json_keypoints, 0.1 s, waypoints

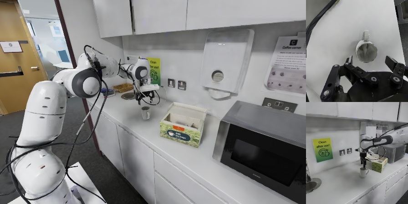R 681 146 138, 0 0 -100, -91 42 0, 88. Camera 54 -540 587, 65 63 -42, 68 -73 -3
{"arm": {"points": [680.9, 145.4, 258.3, 729.6, 122.7, 138.2, 632.1, 168.4, 138.4]}}

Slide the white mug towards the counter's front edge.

{"arm": {"points": [680.7, 144.4, 220.0, 729.7, 122.1, 100.0, 632.1, 167.4, 100.0]}}
